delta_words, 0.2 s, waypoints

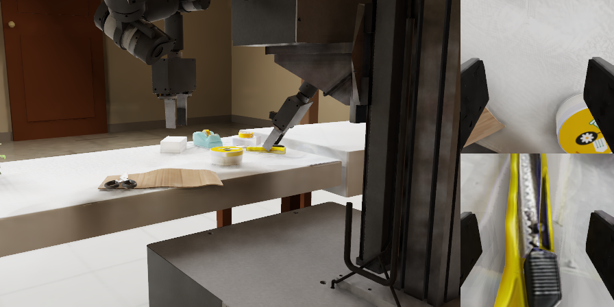R 121 238 1386, -51 83 22, 38 -1 92, 59. L -138 150 1209, 0 100 0, 35 0 93, 52. Camera 265, 0 19 98, 100 0 0

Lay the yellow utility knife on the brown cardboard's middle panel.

R left 1 down 2 tipaway 0 close 1 L left 1 down 2 near 1 tipaway 0 close 2
